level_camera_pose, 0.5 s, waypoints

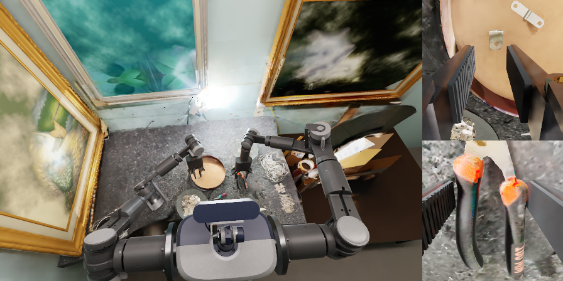R 166 1258 559, 0 100 -9, 100 0 8, 55. L -98 1238 559, 5 99 -13, 95 0 32, 26. Camera 1290, -1 84 55, 100 1 0
R541814390500600491600500508055 L475810390505599487595500532026

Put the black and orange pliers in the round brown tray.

R541810390500600491600501508051 L475803390506599487595499532027
